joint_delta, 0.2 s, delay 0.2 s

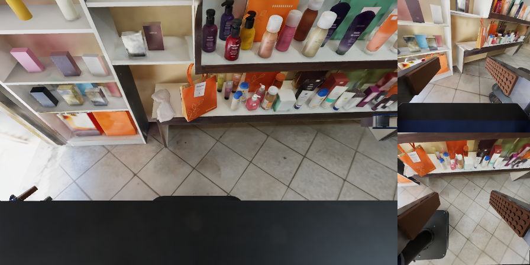R joints 39 -71 -160 94 93 21, 284 -443 553, 55 -3 -84, -2 -100 3, 75. L joints -74 -45 65 109 -93 4, 205 566 213, 85 -46 -26, -46 -88 8, 75. Torso joints 11. Base. Camera 21 -1 925, 53 -1 -85, 0 -100 1

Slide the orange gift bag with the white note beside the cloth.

B516488485
